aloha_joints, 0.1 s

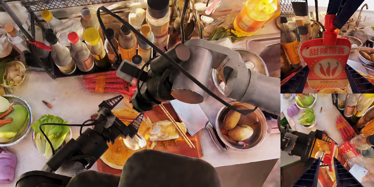R joints -99 -47 66 -105 -108 68 -82, 300 76 291, -8 50 -86, 95 -23 -23, 34. L joints 34 26 -21 -141 40 16 118, 299 77 195, 83 -53 -18, -52 -85 9, 80. Camera 137 27 1096, 21 4 -98, 18 -98 0
[0.600, 0.450, -0.373, -2.468, 0.697, 0.281, 2.059, 0.78, -1.730, -0.812, 1.146, -1.836, -1.882, 1.182, -1.427, 0.32]

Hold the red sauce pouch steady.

[0.600, 0.450, -0.373, -2.468, 0.697, 0.281, 2.059, 0.39, -1.834, -0.689, 1.179, -1.664, -1.933, 1.336, -1.456, 0.33]
